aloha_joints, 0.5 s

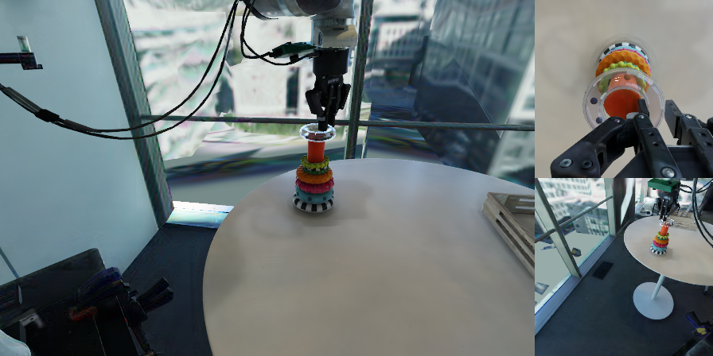R joints 4 33 -3 -81 2 113 88, 715 11 209, 0 0 -100, 100 8 0, 22. Camera 204 -418 428, 53 70 -48, 78 -62 -3
[0.064, 0.576, -0.057, -1.411, 0.035, 1.978, 1.527, 0.25]

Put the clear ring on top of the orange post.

[0.065, 0.575, -0.057, -1.422, 0.035, 1.992, 1.527, 0.39]
